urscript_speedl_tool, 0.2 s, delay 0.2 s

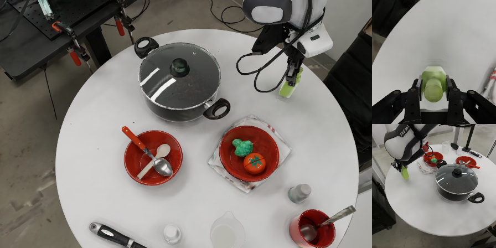R 320 676 505, 21 97 -9, -43 1 -90, 36. Camera 774, -1 89 46, 100 1 0

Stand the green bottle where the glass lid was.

speedl(in_tool([-0.005, 0.001, 0.020, 0.00, 0.00, 0.00]), a=5)
rq_move(255)
